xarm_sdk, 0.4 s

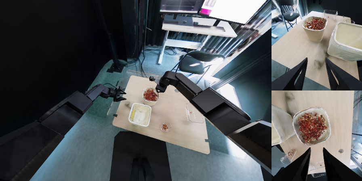R 557 -149 209, 7 10 -99, 88 -48 1, 34. L 532 128 151, 8 -82 -57, -99 -10 1, 50. Base. Camera 219 27 775, 51 1 -86, 0 -100 -2
right.set_servo_cartesian([557.2, -149.4, 208.9, 179.3, -7.0, 61.2])
right.set_gripper_position(287)
left.set_servo_cartesian([532.4, 128.2, 151.4, 179.4, -55.1, -83.7])
left.set_gripper_position(428)
base.move(0.0, 0.0, 0.0)

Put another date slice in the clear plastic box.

right.set_servo_cartesian([572.9, -108.3, 213.4, 180.2, -7.3, 67.7])
right.set_gripper_position(301)
left.set_servo_cartesian([532.5, 128.2, 151.4, 179.4, -55.1, -83.6])
left.set_gripper_position(431)
